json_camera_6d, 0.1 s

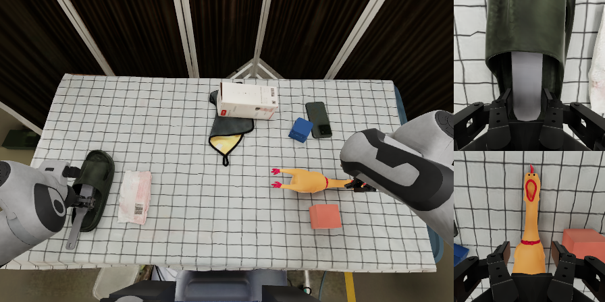R 362 71 735, -11 36 93, 1 93 -36, 55. L -455 169 774, -2 36 93, 100 5 0, 40. Camera 835, 1 -36 -93
{"right": {"position": [0.362, 0.071, 0.735], "rotation": [0.994, 0.031, 0.106, 0.009, 0.934, -0.357], "gripper": 0.055}, "left": {"position": [-0.455, 0.169, 0.774], "rotation": [0.051, -0.930, 0.365, 0.999, 0.054, -0.003], "gripper": 0.040}}

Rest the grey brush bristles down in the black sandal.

{"right": {"position": [0.362, 0.071, 0.735], "rotation": [0.994, 0.031, 0.106, 0.009, 0.934, -0.358], "gripper": 0.055}, "left": {"position": [-0.453, 0.168, 0.774], "rotation": [0.051, -0.929, 0.366, 0.999, 0.054, -0.004], "gripper": 0.047}}
